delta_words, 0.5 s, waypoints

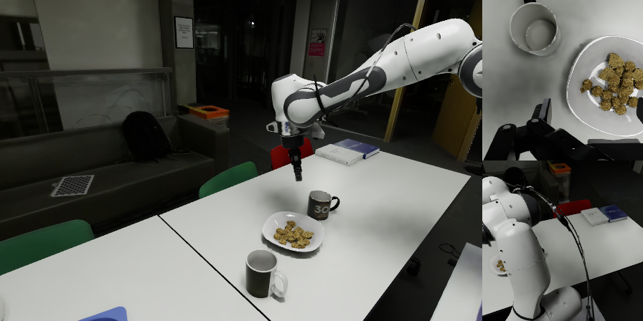R 215 414 869, 25 97 1, -9 3 -100, 86. Camera 629, 1 39 92, 100 -3 0

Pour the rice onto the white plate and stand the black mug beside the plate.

R left 1 up 4 near 2 tipleft 1
